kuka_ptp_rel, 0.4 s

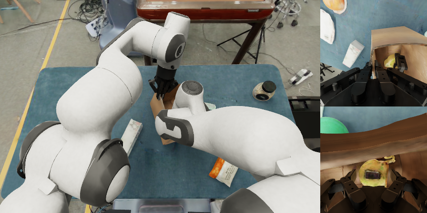R joints 13 24 4 -130 7 151 46, 497 -81 44, -6 8 -99, -99 -16 5, 80. L joints -16 47 -11 -65 7 83 -86, 582 -1 182, -42 19 -89, 18 -94 -28, 6. Camera 230 -15 859, 41 2 -91, 2 -100 -1

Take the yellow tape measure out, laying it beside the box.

R: PTP_REL {A1 0.56, A2 0.22, A3 -0.41, A4 0.16, A5 -0.49, A6 -0.03, A7 1.04}
R: GRIP(40.1)
L: GRIP(0.4)
